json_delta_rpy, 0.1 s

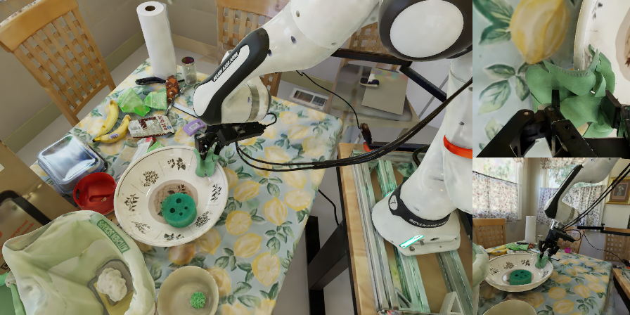R 548 -176 72, 27 19 -94, 74 59 33, 47. Camera 423 351 812, 4 -58 -82, -100 -8 0

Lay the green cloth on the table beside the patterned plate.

{"arm": {"position": {"x": 0.1, "y": -0.2, "z": 1.5}, "grip": 0.08}}
